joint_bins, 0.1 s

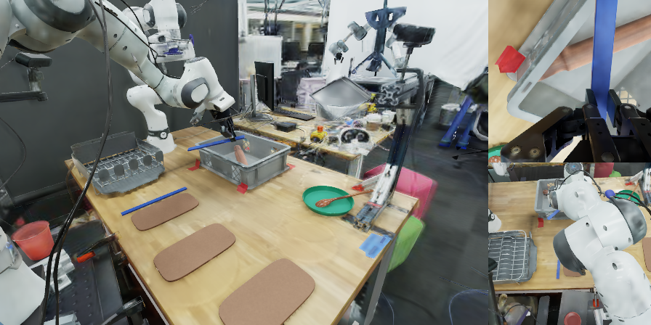R joints 45 43 -25 -94 21 157 55, 725 293 208, 40 6 -91, 62 72 32, 18. Camera 219 -526 546, 51 75 -43, 81 -58 -5

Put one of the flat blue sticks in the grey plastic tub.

128 137 125 140 129 126 139 1
